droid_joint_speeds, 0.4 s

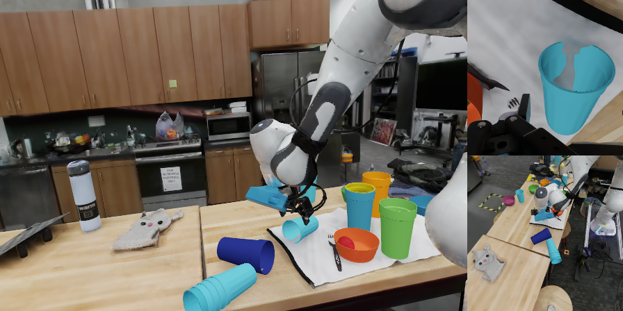R joints -7 8 22 -136 -40 140 111, 503 79 74, 13 -33 -93, 90 43 -2, 88. Camera -207 435 493, 94 -23 -24, -26 -96 -9

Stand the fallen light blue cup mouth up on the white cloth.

[0.01, 0.06, -0.02, 0.01, -0.07, 0.03, 0.06, 0.00]
